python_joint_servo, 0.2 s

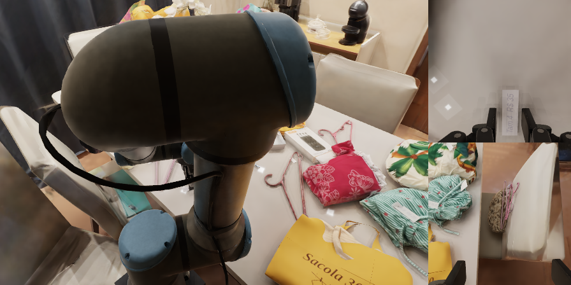R joints -73 -54 -111 -79 84 16, 369 -352 419, 47 2 -88, 1 -100 -2, 88. L joints -32 -80 -149 -41 92 80, 258 477 22, 0 0 -100, -37 -93 0, 29. Camera -119 -4 707, 55 54 -64, 70 -71 1
right.servo_j([-1.265, -0.943, -1.930, -1.383, 1.469, 0.271])
right.gripper.move(0.088)
left.servo_j([-0.552, -1.388, -2.597, -0.717, 1.600, 1.399])
left.gripper.move(0.029)

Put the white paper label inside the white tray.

left.servo_j([-0.552, -1.395, -2.599, -0.708, 1.600, 1.398])
